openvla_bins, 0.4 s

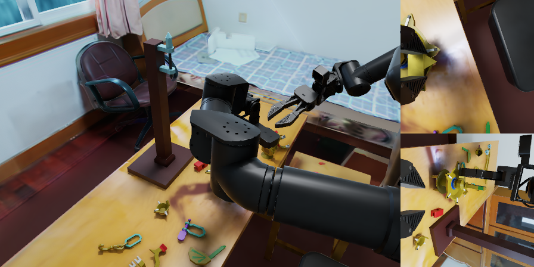R 263 -46 1041, -81 57 -12, -54 -65 53, 35. L 103 122 906, -3 80 60, -78 36 -52, 35. Camera 760, 0 -79 -61

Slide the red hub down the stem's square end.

128 128 128 128 128 128 83 128 128 128 127 127 128 113
